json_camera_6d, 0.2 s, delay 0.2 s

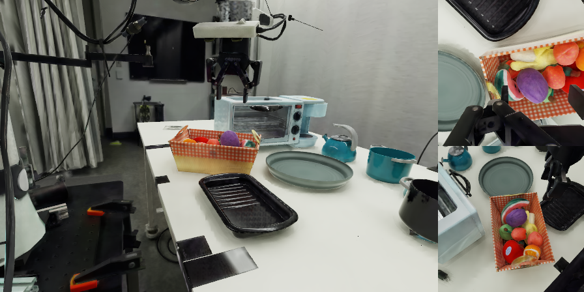R 34 -125 604, -2 91 42, -92 -17 34, 70. Camera 282, 3 -96 -29
{"arm": {"position": [0.034, -0.125, 0.604], "rotation": [-0.380, 0.380, -0.843, -0.925, -0.174, 0.339], "gripper": 0.070}}

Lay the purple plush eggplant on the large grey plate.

{"arm": {"position": [0.041, -0.105, 0.667], "rotation": [-0.064, 0.335, -0.940, -0.997, -0.052, 0.049], "gripper": 0.070}}
